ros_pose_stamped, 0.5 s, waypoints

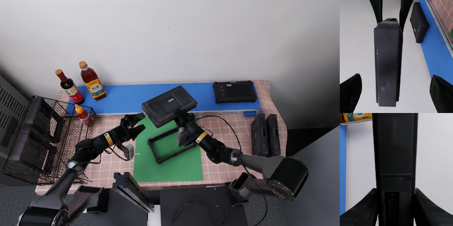R 274 -51 259, 78 63 3, 7 -13 99, 35. L 242 88 269, 55 -82 -15, -7 13 -99, 74. Camera -140 -20 965, 51 -1 -86, -5 -100 -2
right_pose: {position: {x: 0.2742, y: -0.0510, z: 0.2589}, orientation: {x: 0.345, y: 0.605, z: 0.667, w: 0.263}}
right_gripper: {position: 0.0348}
left_pose: {position: {x: 0.2417, y: 0.0878, z: 0.2687}, orientation: {x: -0.217, y: 0.725, z: -0.625, w: 0.192}}
left_gripper: {position: 0.0742}

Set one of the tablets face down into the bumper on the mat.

right_pose: {position: {x: 0.2742, y: -0.0510, z: 0.2593}, orientation: {x: 0.344, y: 0.605, z: 0.668, w: 0.264}}
right_gripper: {position: 0.0000}
left_pose: {position: {x: 0.2543, y: 0.0746, z: 0.2719}, orientation: {x: -0.213, y: 0.725, z: -0.625, w: 0.196}}
